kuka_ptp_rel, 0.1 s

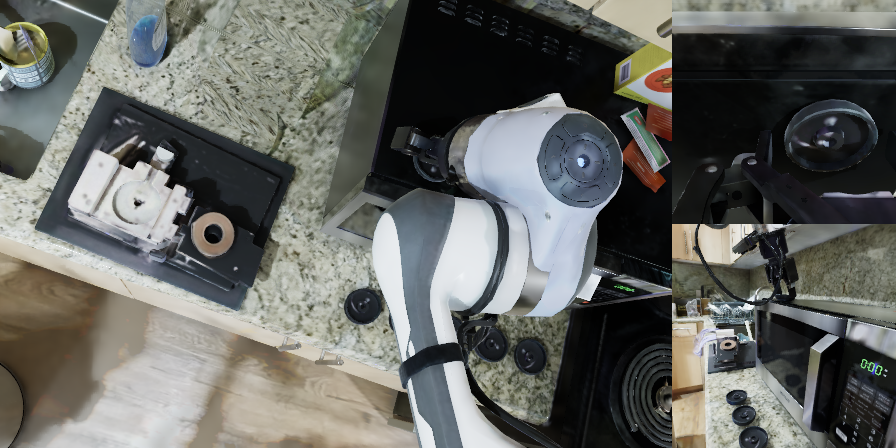R joints -18 10 10 -95 -5 126 13, 697 -112 308, 33 -10 -94, 30 95 0, 82. Camera 452 208 1006, 21 -25 -95, -5 -97 24

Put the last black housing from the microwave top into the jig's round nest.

GRIP(81.9)
